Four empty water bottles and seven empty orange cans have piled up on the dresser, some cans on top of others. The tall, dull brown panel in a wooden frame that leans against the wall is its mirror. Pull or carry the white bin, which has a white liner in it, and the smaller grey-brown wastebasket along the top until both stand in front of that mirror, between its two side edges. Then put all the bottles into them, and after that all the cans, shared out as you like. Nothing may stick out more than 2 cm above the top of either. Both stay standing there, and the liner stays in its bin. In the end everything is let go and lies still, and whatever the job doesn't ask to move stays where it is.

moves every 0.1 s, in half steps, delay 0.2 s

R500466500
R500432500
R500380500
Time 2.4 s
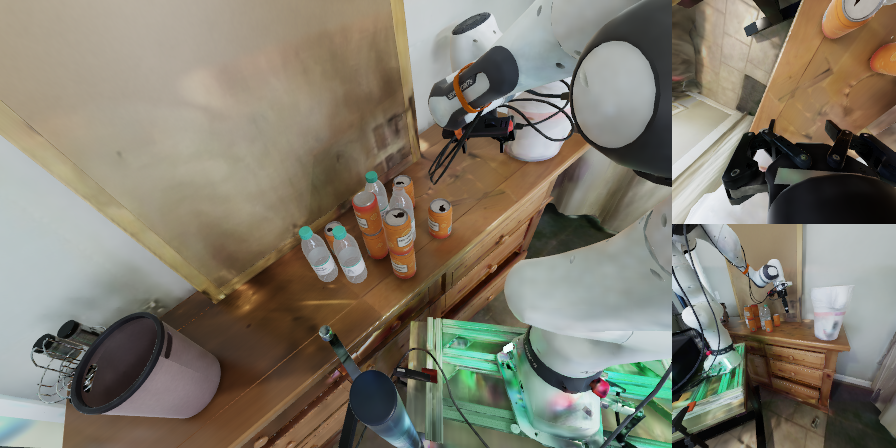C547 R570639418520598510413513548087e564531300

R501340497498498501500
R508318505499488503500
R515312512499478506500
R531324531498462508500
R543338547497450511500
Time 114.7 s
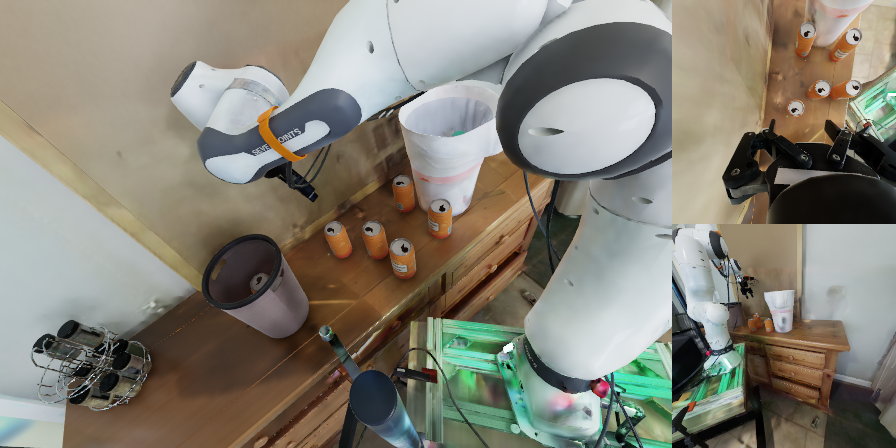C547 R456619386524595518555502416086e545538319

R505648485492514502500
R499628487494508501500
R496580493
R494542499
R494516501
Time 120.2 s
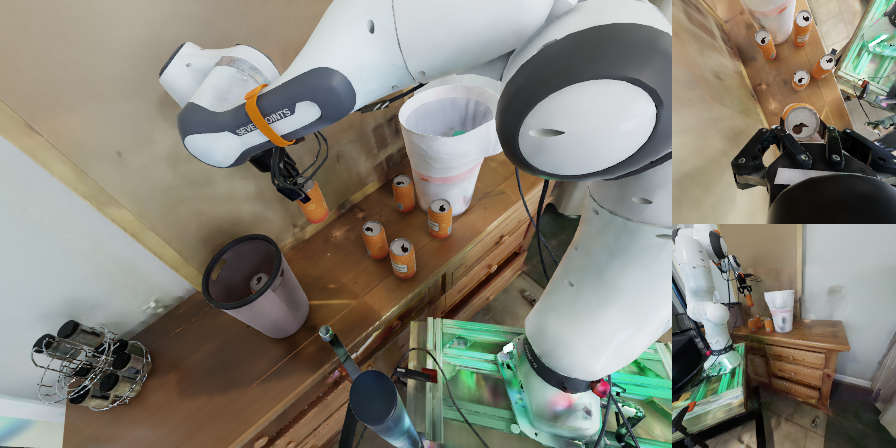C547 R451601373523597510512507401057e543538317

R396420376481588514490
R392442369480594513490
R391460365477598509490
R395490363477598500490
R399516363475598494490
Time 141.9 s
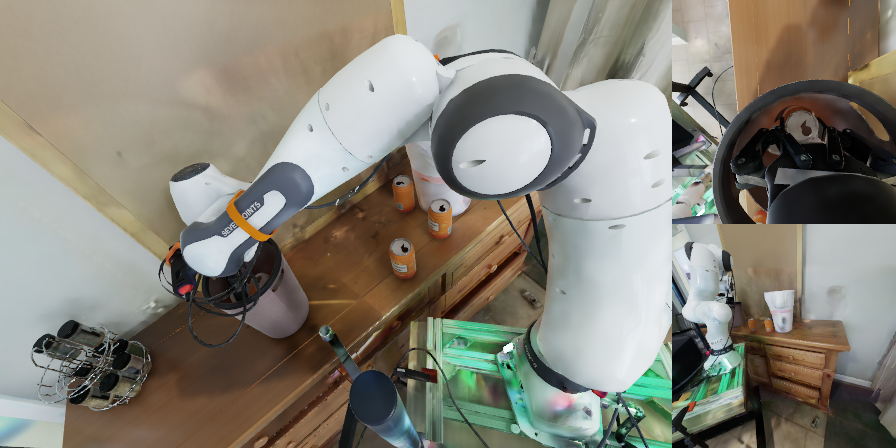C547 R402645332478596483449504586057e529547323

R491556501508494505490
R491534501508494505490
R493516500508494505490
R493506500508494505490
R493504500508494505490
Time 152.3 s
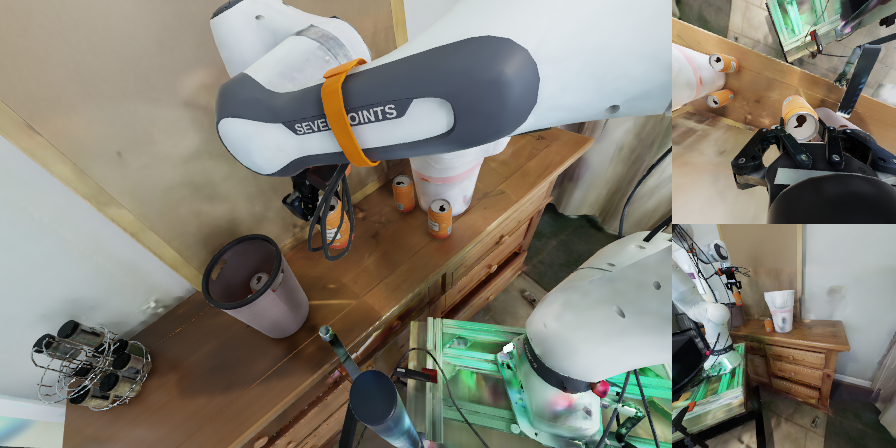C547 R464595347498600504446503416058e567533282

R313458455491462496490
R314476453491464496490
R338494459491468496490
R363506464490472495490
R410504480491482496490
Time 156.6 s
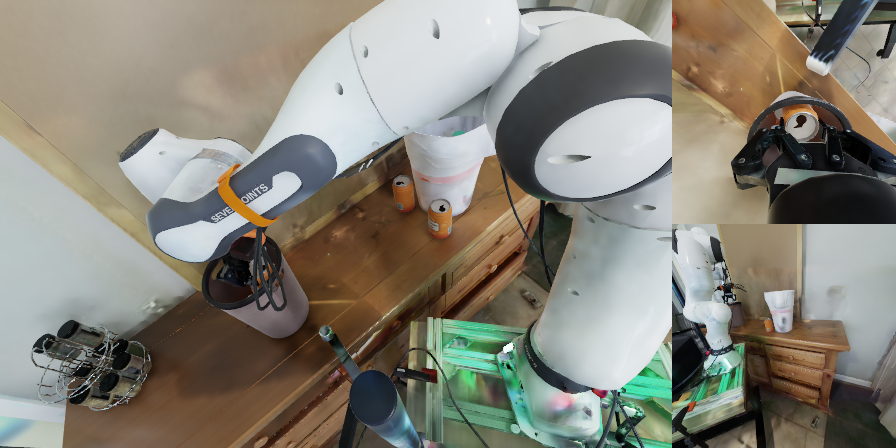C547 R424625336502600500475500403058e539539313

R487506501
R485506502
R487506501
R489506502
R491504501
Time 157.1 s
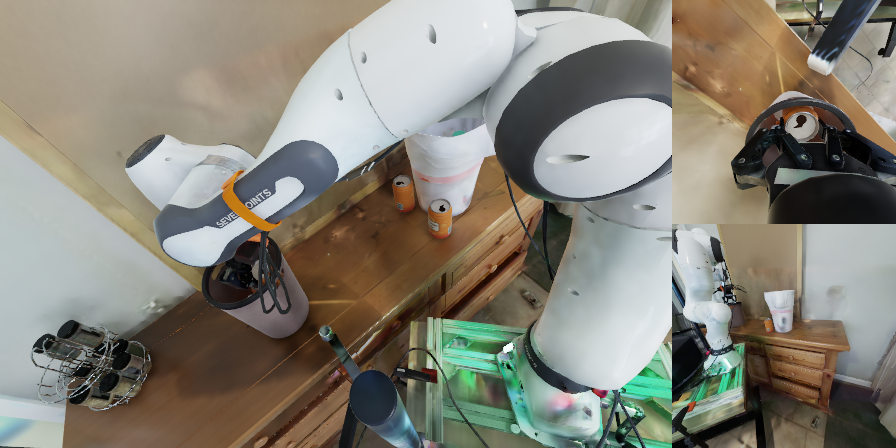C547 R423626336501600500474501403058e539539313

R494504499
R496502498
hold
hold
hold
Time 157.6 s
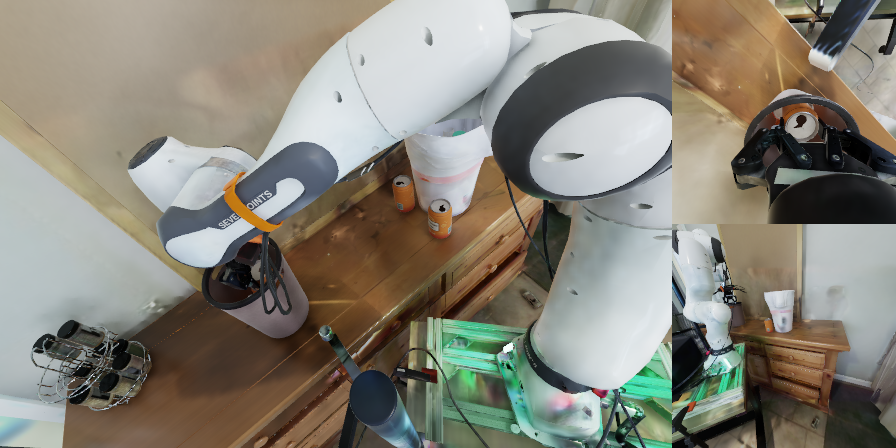C547 R422627336500600500474500403058e539539314

hold
hold
R498498501500500500514
R498498501500500500514
R498498501500500500514
R500498500500500500508
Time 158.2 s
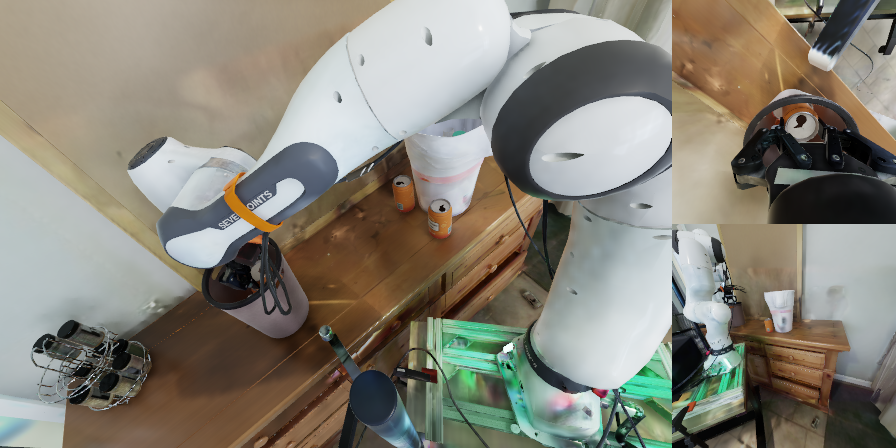C547 R422627336500600500474500403064e539539314

hold
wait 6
R500464500
R500428500
R516392514501514502500
R533368527501526502500
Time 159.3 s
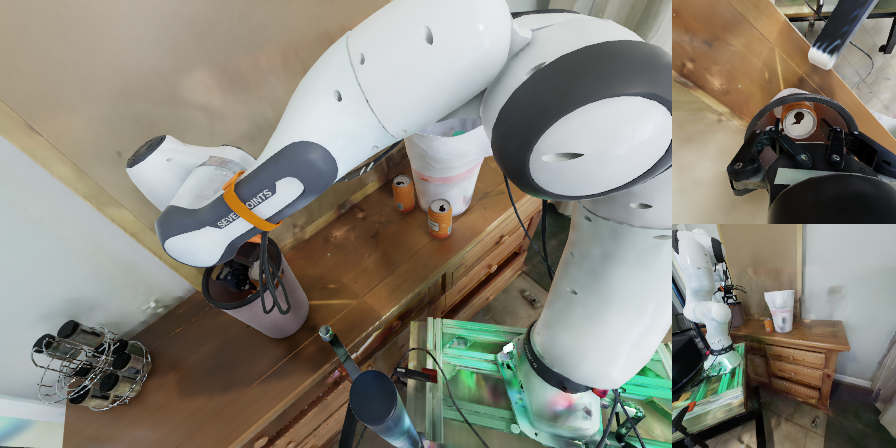C547 R421624336499600501474500403072e540538313

R567392555506554506500
R592422577507576507500
R614460594510592508505
R628486602512600509505
R632506600513602510505
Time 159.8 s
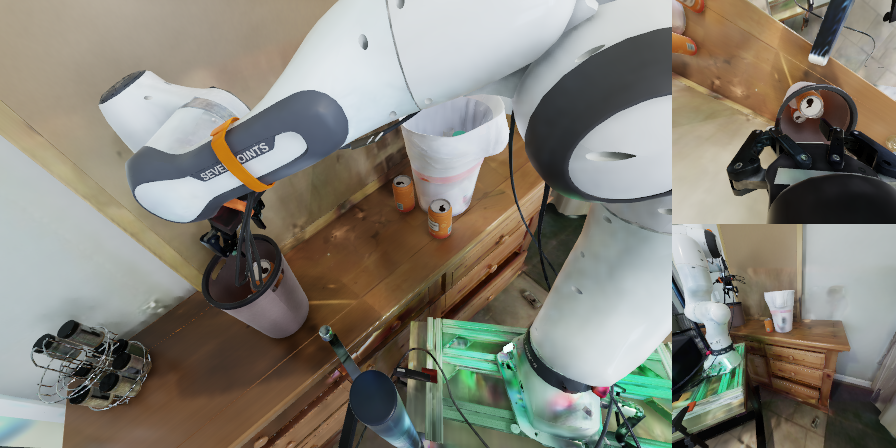C547 R431605351496600508439504421075e547535308

R631514598516604511500
R631524595518604510500
R631530598520604506500
R630540601524604504500
R629548604524602501500
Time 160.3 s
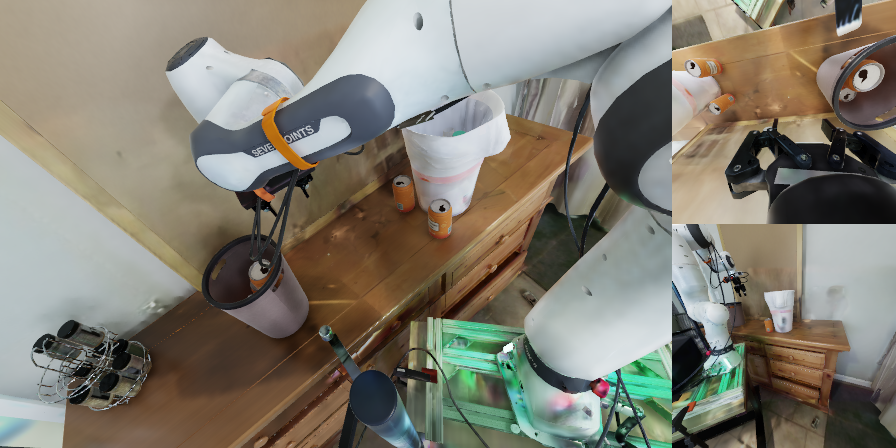C547 R451606370500598519405506470077e555533302

R628562602525602499505
R627570603524602497505
R623580601525600494505
R617590599522600494500
R614598597519598493500
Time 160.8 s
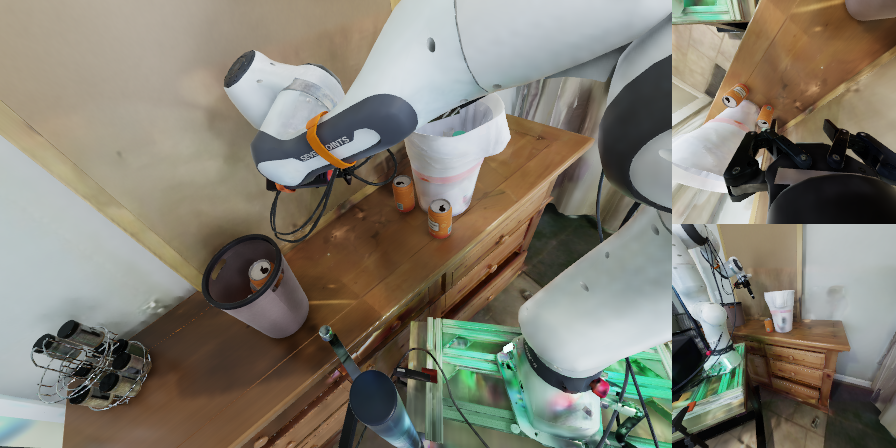C547 R476617393521593529410507542083e556533305

R615602596515600491500
R614600594514598489500
R608596596514598489500
R585580581511584491500
R567566567509570492500
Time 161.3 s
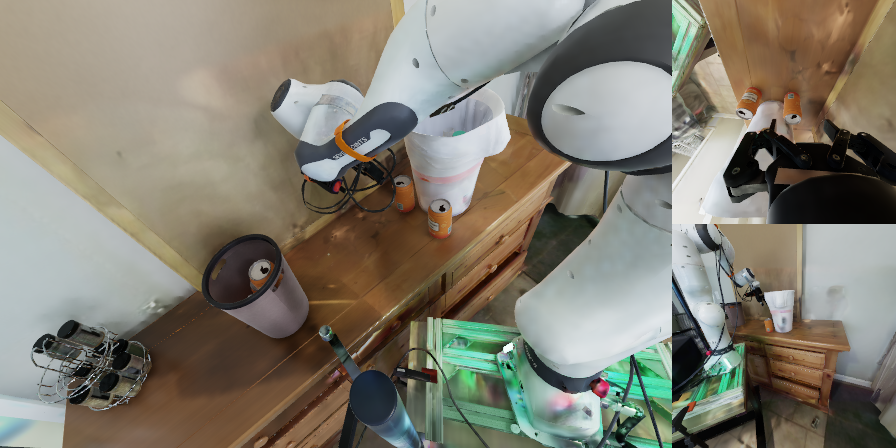C547 R497634409540589522447502585084e554536317

R537540541504544495500
R516518518502524496500
R501502502501510497500
R499494494
R500494493
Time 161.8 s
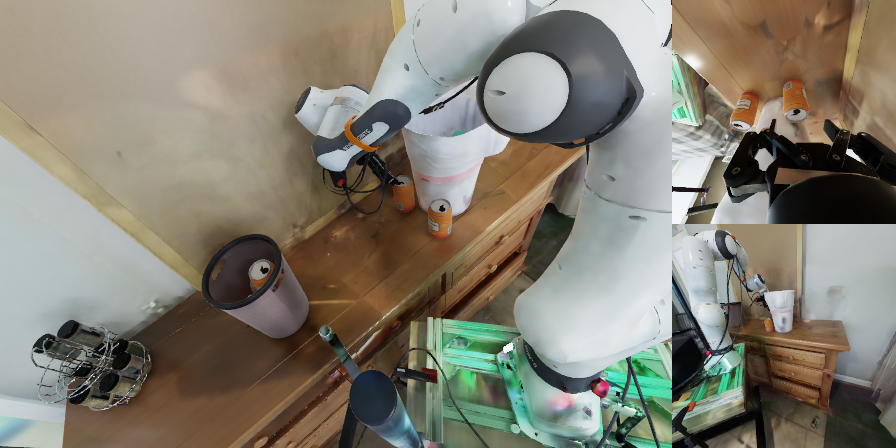C547 R505643419547587514474499597084e552540330

R502496492
R502498492
R501500494
hold
hold
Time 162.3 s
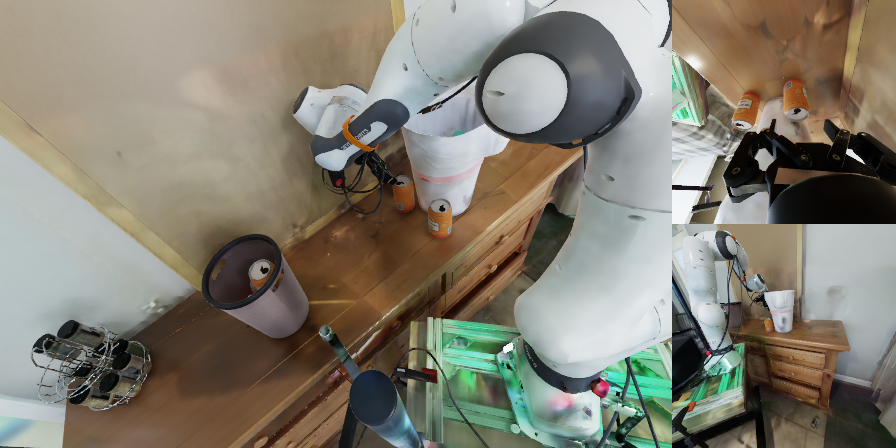C547 R505642418548586513475499597084e551540330

hold
hold
hold
hold
hold
hold
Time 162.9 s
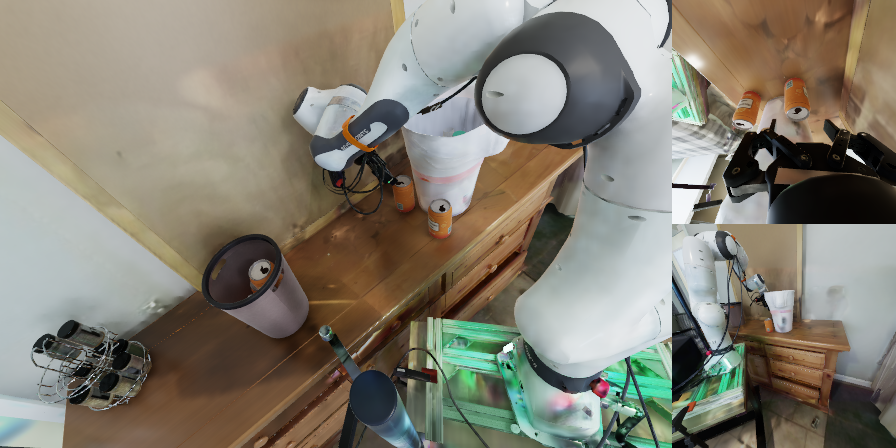C547 R506643418549586513475500597084e551541331

R512528504
R527556509
R540584515
R547602518
R540586515
R530562510
R515534505
R507516503
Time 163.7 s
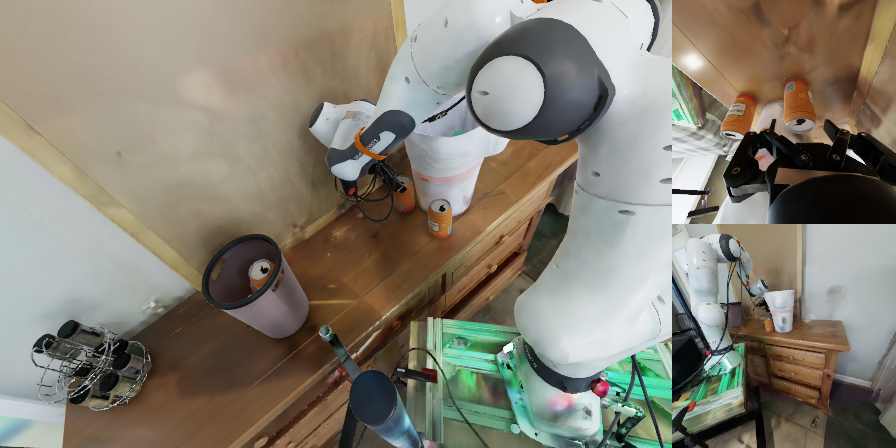C547 R513657420550586511476502597084e551543334

R504508502
R504506502
R504506502504498502460
R506506501504498502460
R504506500502498503460
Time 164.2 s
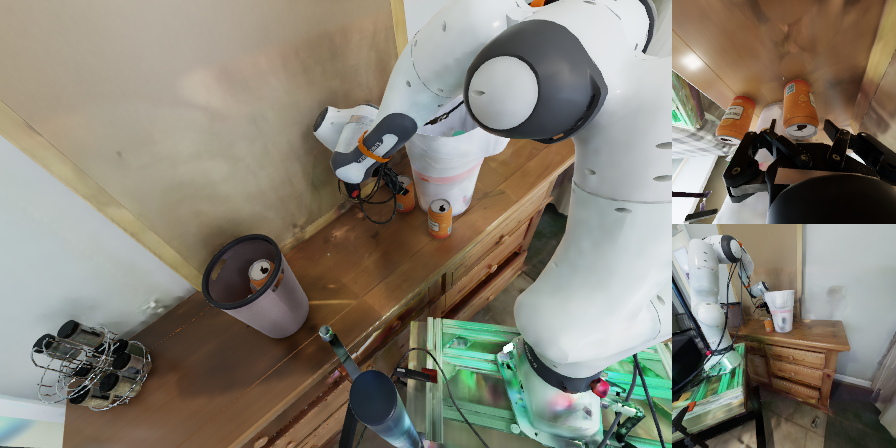C547 R513658421550586512476501597076e552543335

R505502497501498502460
R502498496501500502460
R502498496500500500460
R502498496500500500460
R501498497500500500460
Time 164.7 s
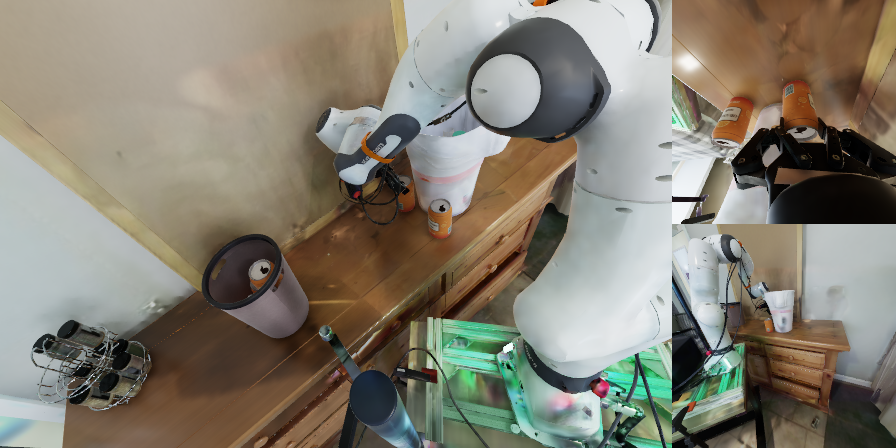C547 R513658421549587512475500597057e552543335

hold
hold
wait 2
R477478497
R455458495
R428432490500498500490
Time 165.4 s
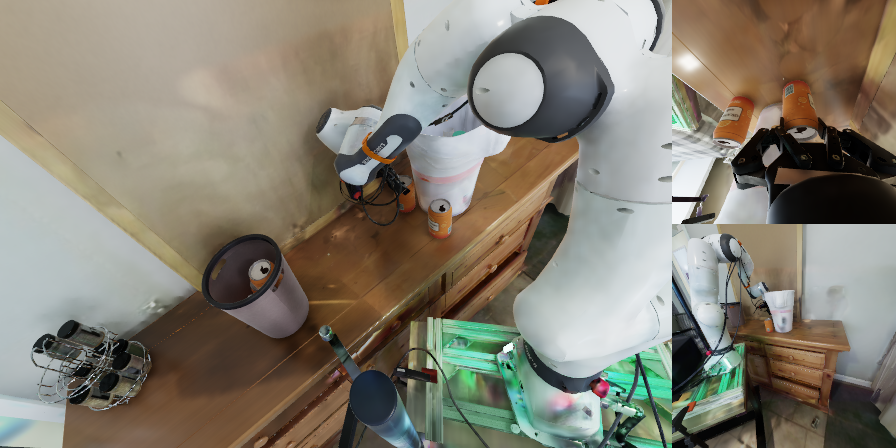C547 R513658421548587513475499597057e552543334

R411414482497498499490
R394398457496484498490
R384388437493470497490
R379384417492456498490
R381378406491448496490
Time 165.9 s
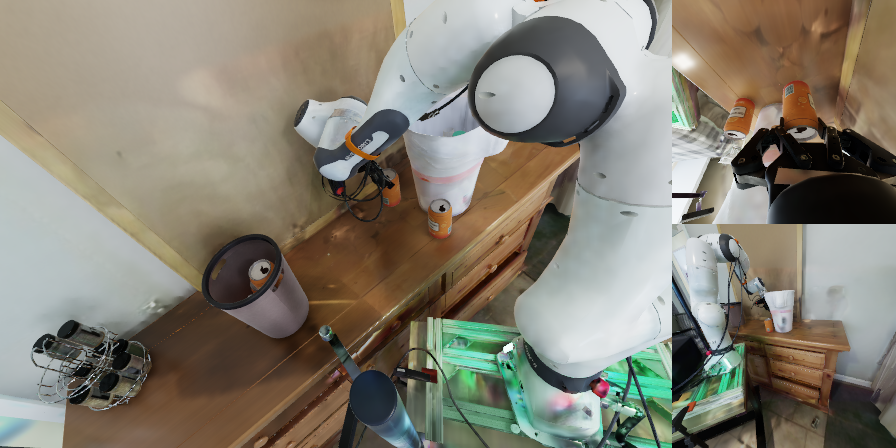C547 R495642416546586521465496593057e550541329

R385376401491444496490
R388376402491442496490
R389380404491440496490
R390382405490440495490
R390382405490440495490
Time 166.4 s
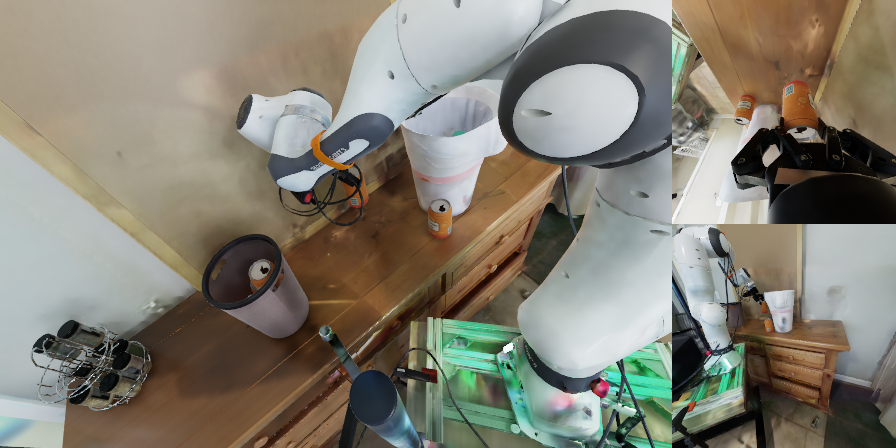C547 R472620399536585538433495574057e549537317

R389384407490440495490
R386384406490440495490
R384384407489440493490
R379396403489438493490
R372406403489434493490
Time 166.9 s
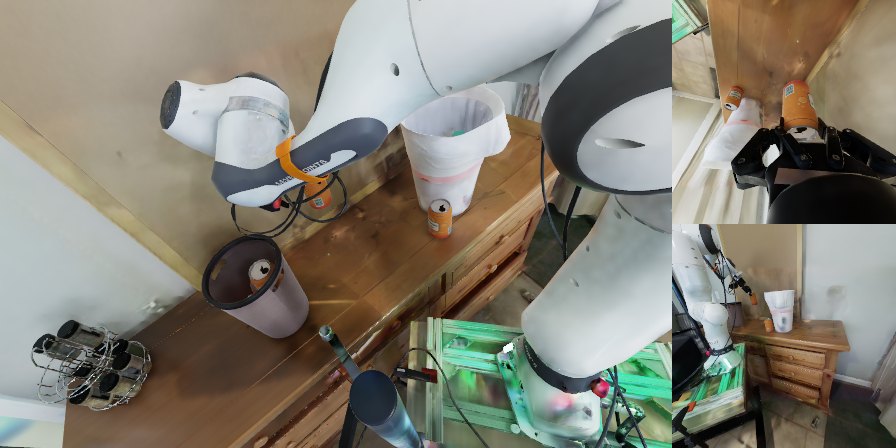C547 R450598382520585550410496544057e548535309

R364432401489430493490
R356456399490428492490
R348490401492426491490
R340514404493426493490
R359530423492436495490
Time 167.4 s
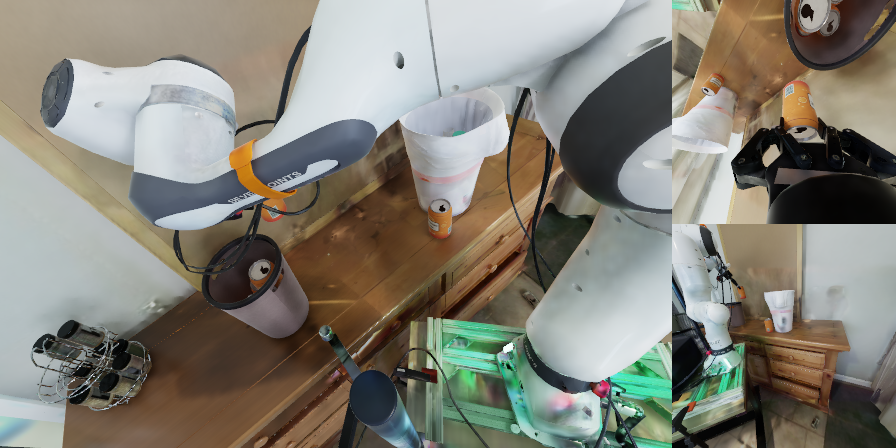C547 R429586362501585553400498506057e545536307

R378534439492446495490
R418524470492464495490
R448512492493478497490
R467504504493488497490
R478498506495492496490
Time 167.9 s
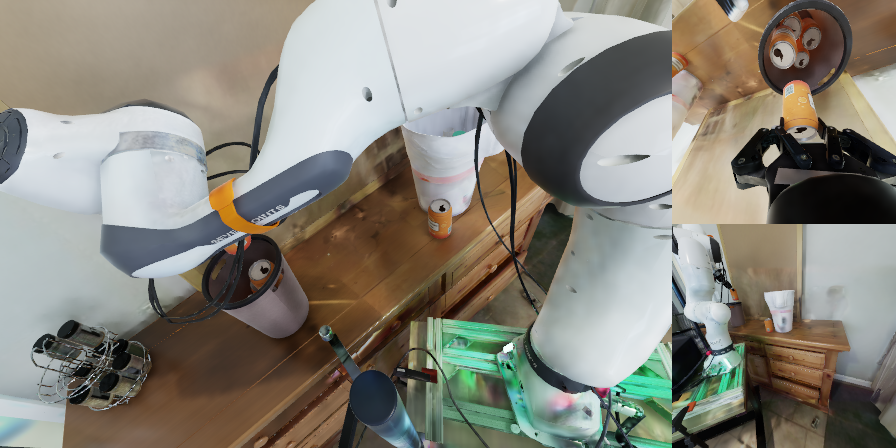C547 R411590350487585550403499476057e539538311

R483498506496494498490
R484500505496494498490
R486502504
R490504504
R497502502
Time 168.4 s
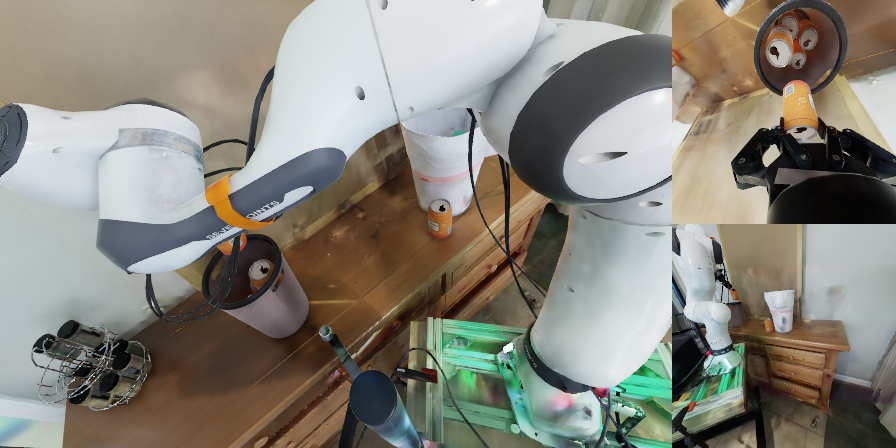C547 R409590350486586549404499473057e538539312

hold
R506498501
R507496500
R506498499
R506498501
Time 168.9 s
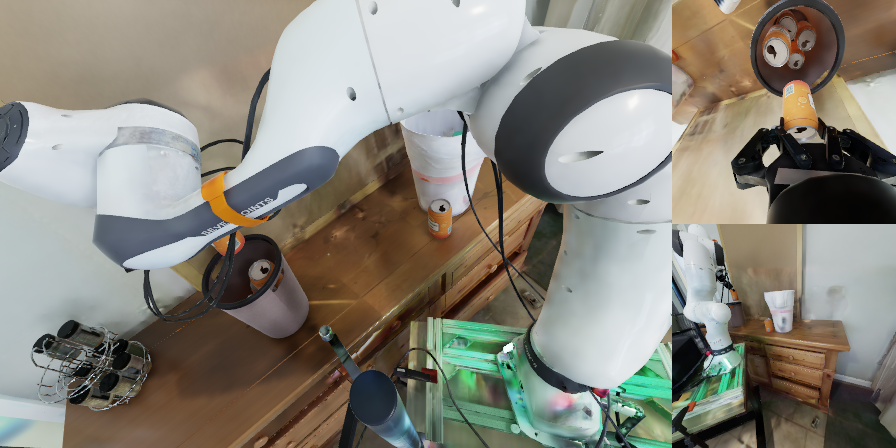C547 R407590351486587548404499473057e536540314

R506500501
R504498502
R504498500
R504498500
R504498500
R504498500
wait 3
R503504501
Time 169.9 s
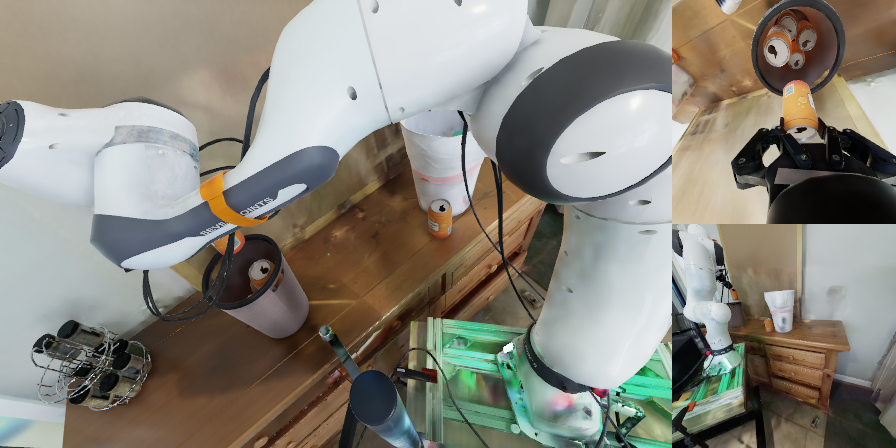C547 R408590351486587548404499473057e536540313

R503504501
R502504499
hold
hold
hold
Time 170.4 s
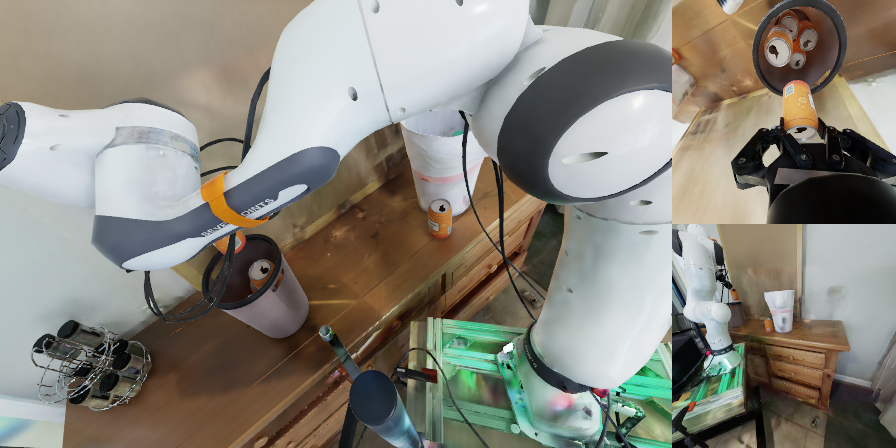C547 R408590351486587548404500473057e537540313

hold
R500534500
R502570499
R503608498
R506632499
R506626501
R503612501
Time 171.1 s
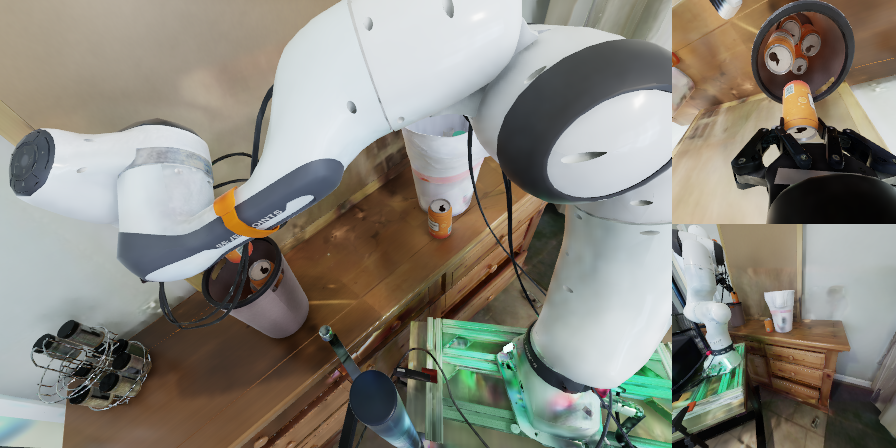C547 R409605350488587547404501473057e537540314

R496590500
R488576500
R481568500
R476566499
R475548497
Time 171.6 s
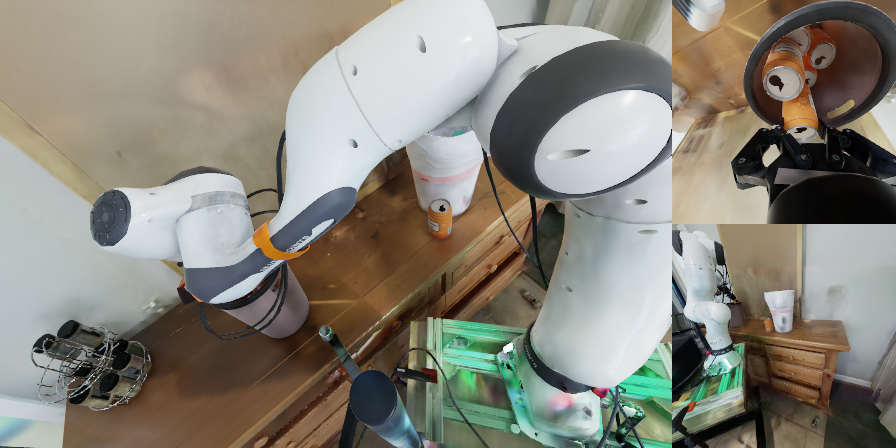C547 R411621351488586549404502473057e536541315

R475530494
R477514493
R479506492
R479504492
R479504492
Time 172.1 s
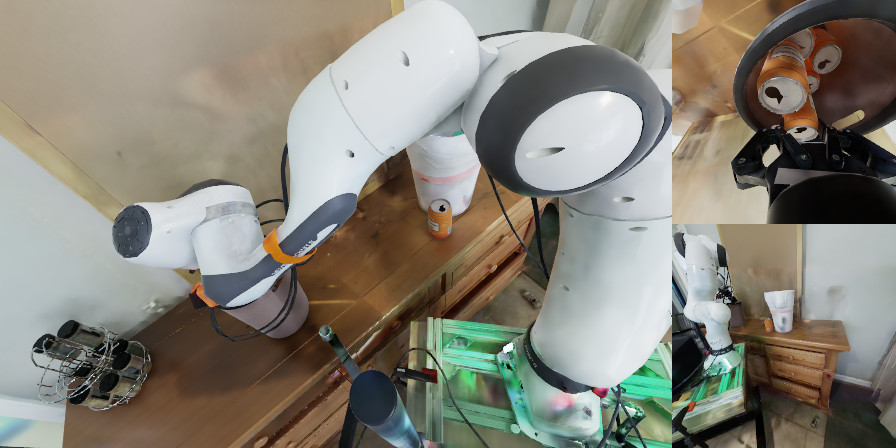C547 R411625352488587549404502473057e535541317

R481506493
R485506495
R489504497
R491500501
R494498501
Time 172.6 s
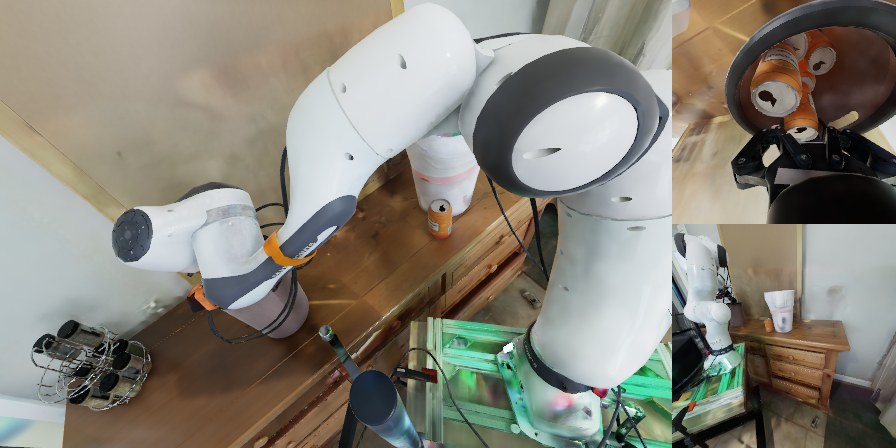C547 R409626350486586548404500473057e535542317

R497496502
hold
hold
hold
hold
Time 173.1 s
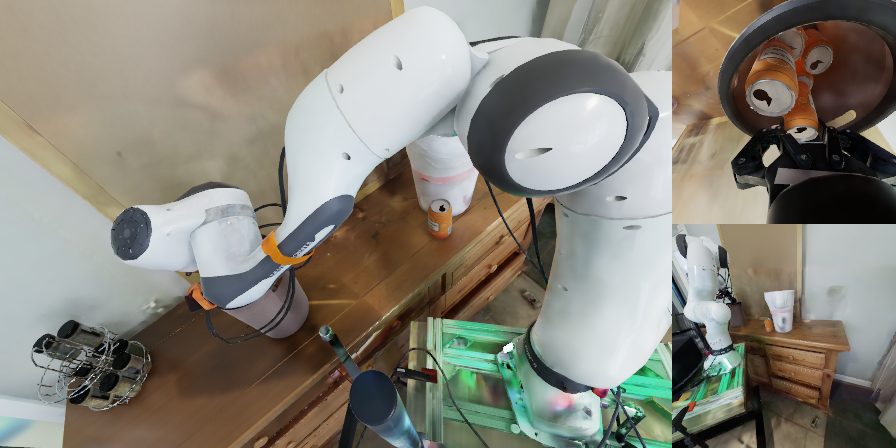C547 R408626351486587548404499473057e534542318

R504500500
R504500500
R504500500
R504500500
R506500501
R506500501
R506500501
R504500500
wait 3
R502500499501500497514
R502500499502500499514
R500500500500500500514
R498498501500500500508
hold
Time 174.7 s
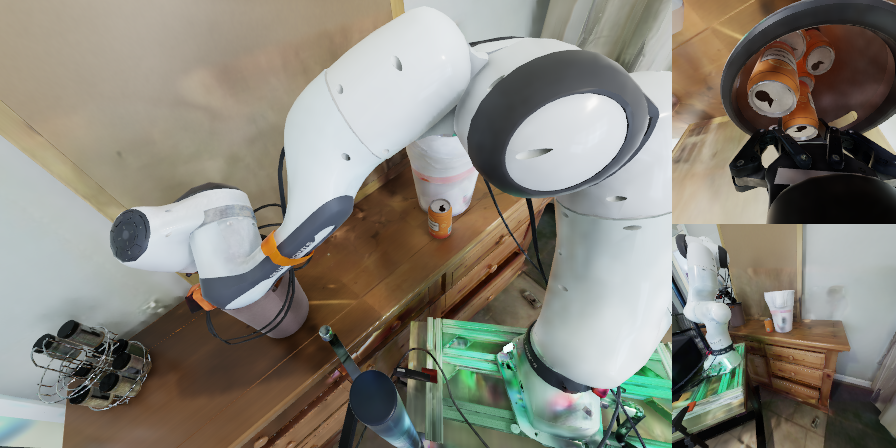C547 R409626350487587548404500473071e534542318

hold
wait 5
R500462500
R500424500500502500500
R533390508500512500500
R567370510497520499500
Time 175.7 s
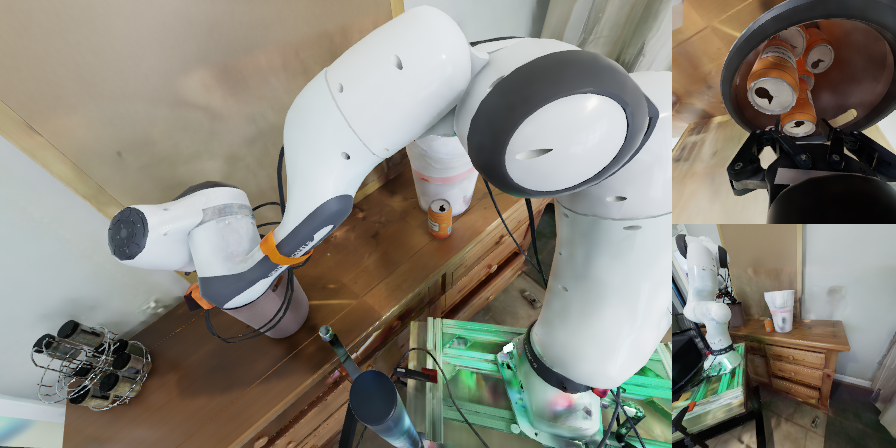C547 R408623352487586549404500474071e536541316

R620412520497528499500
R657458530497534499500
R687508540499538498500
R703538544502540499500
R705552548503540501506
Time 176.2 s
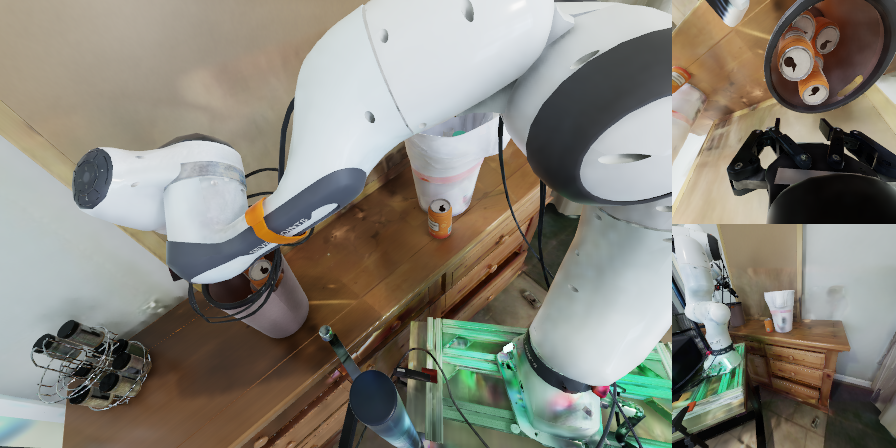C547 R428607357497587549400501493071e547536305

R705554548504542502506
R704556546503542505506
R701558545504542507500
R698560543504542507500
R697564541504542507500
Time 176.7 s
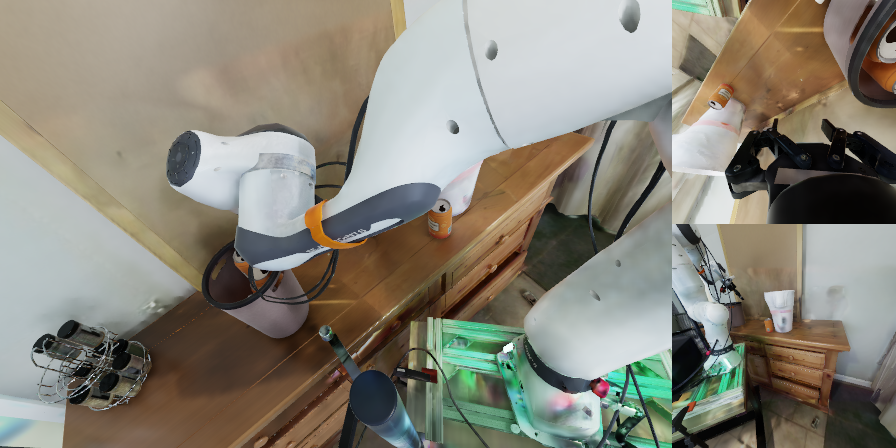C547 R462616367512587548402503517079e560532288

R693568539504542507500
R687572537505542509500
R685576537505544509506
R682578536505544509506
R678580534505544509506
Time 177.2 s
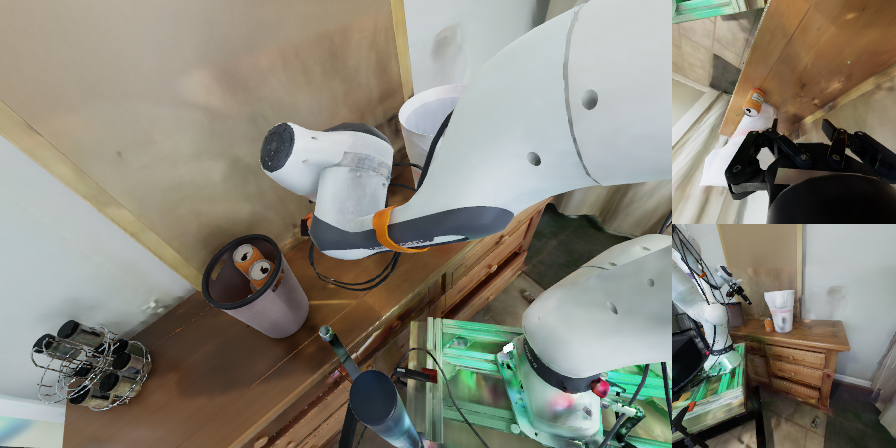C547 R496627375524587544409504540083e568534275

R675582533505542509500
R651574527507538507500
R630564524506534506500
R582542515508524505500
R547524511508514505500
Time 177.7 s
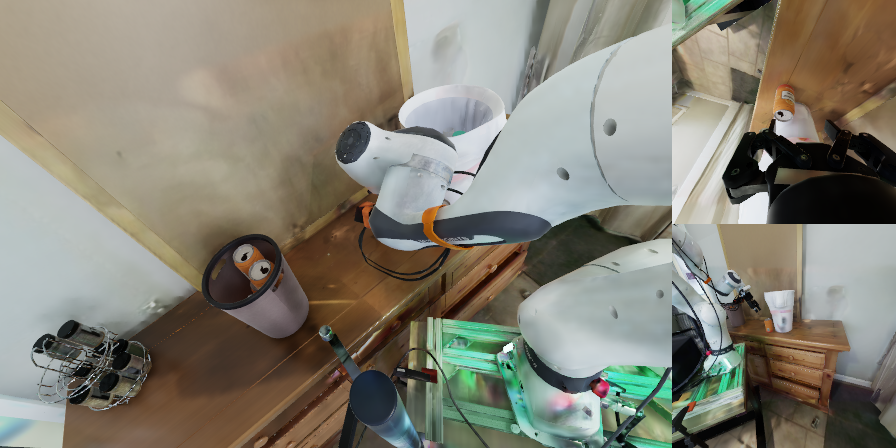C547 R522639380531587538419503559086e570536269

R521512508509508504500
R513508506508506502500
R511508507508506502500
R511508507507504503500
R510508505506504501500
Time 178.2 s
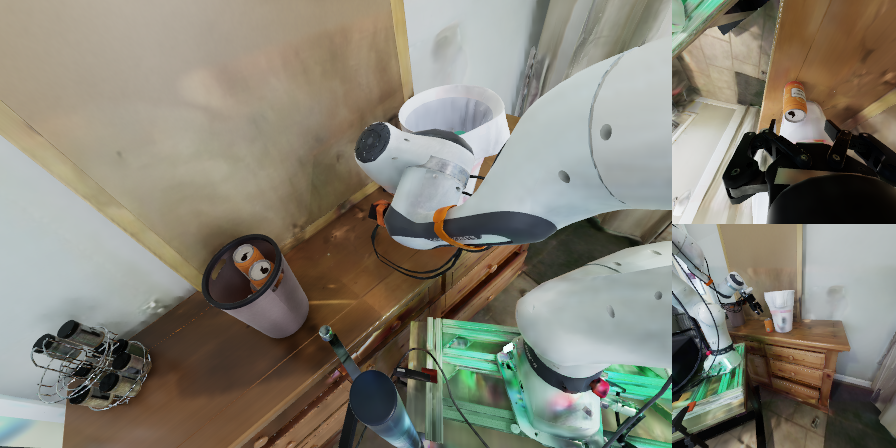C547 R527641381532587537422502562086e570536267

R509506504
R504502502
hold
hold
hold
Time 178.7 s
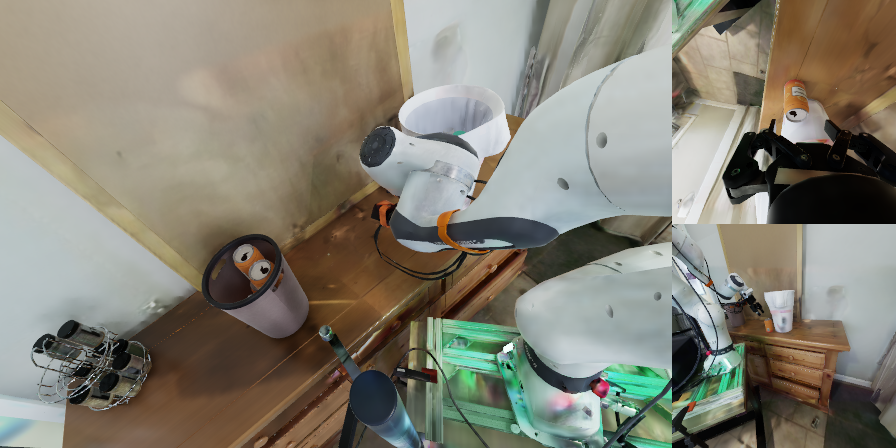C547 R528642381532586539423500564086e569537266

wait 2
R505518509
R512536516
R519556523
R521572527
R520578528
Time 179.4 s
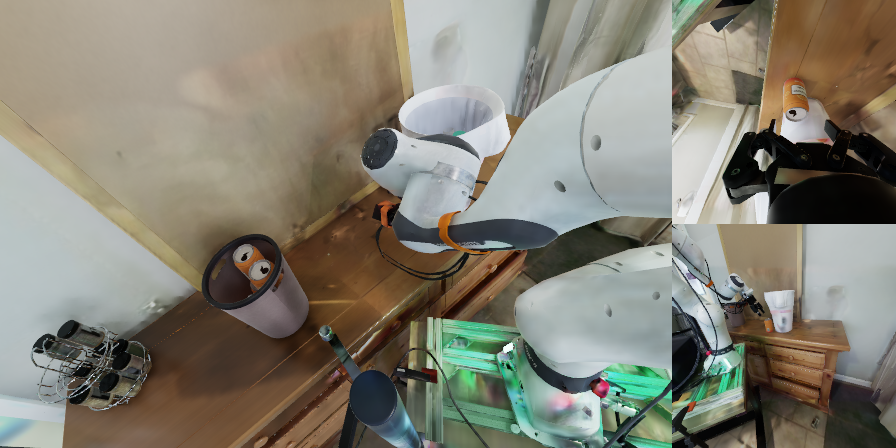C547 R531645384532586541423499563086e567536269

R517578527
R511564521
R505550516
R499534510
R494522506
